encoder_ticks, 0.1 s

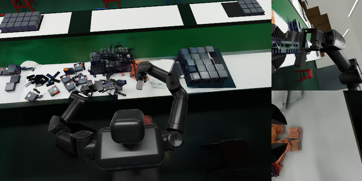R joints 79 -159 -63 -64 14 -27 59, 589 -122 58, 25 -8 -96, 24 97 -2, 38. L joints -41 53 -50 -89 52 -19 -53, 487 93 215, 13 -99 2, -96 -13 -26, 28. Camera -140 -38 1232, 48 -2 -88, -8 -100 -2
2947,235,1332,1317,2208,1735,2721,38,1584,2647,1483,1039,2637,1827,1440,28

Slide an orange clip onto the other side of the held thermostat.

2952,232,1331,1322,2201,1743,2729,38,1577,2644,1484,1048,2637,1821,1424,0
